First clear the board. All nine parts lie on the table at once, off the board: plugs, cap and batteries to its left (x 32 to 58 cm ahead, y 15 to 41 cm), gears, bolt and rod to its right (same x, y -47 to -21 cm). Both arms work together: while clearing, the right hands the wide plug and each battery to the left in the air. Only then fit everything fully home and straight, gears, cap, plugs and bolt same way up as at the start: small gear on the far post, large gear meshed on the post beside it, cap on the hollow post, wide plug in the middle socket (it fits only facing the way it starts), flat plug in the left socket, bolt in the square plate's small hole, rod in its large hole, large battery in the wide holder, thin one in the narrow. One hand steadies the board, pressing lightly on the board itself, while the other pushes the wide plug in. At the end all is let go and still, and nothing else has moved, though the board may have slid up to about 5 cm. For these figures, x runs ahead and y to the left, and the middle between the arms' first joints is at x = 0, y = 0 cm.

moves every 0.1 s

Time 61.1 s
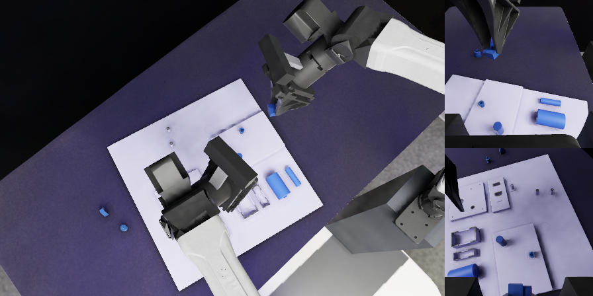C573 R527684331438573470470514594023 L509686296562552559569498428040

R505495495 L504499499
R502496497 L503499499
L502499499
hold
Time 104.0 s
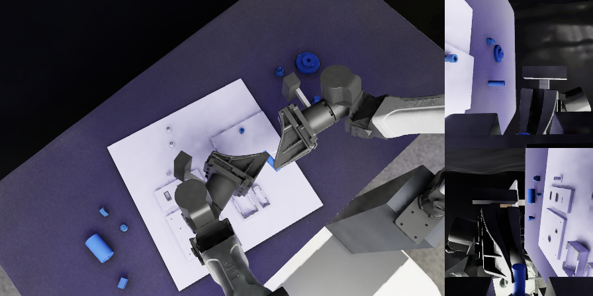C573 R526686299415517451512599512012 L522686306552517584512402513012

R501500497500499499530
R501500497500499500527
R500498501501500501506 L498501498
R513495512 L496501497
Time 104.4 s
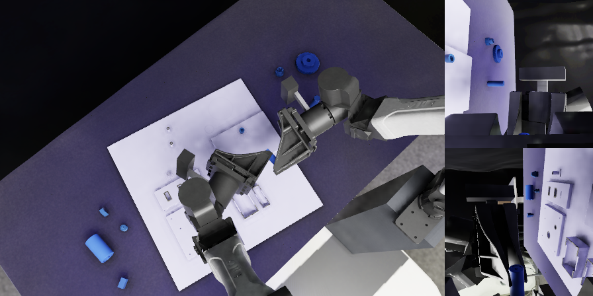C573 R526686297416518449514598511042 L523686307552517584513402512012

R527493520 L497501497
R525496526510499496500 L487501485497500501490
R519501526519497491500 L476501472496500503490
R503508521528493485500 L457506461487501512490
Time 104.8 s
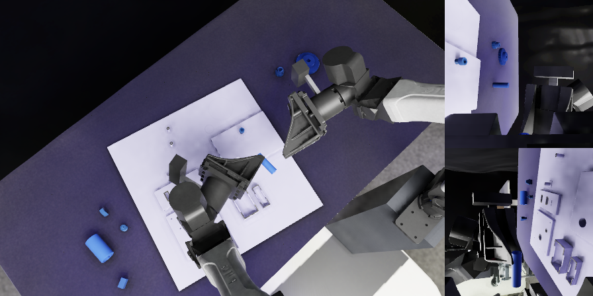C573 R530684306416525452516596521042 L517687303549521585514402516012

R496518517534492480500 L448509454480502522490
R495530516537493474500 L445514452474505528490
R495542517538493470500 L445522444468506531490
R497545521539495468500 L442532435462505532490
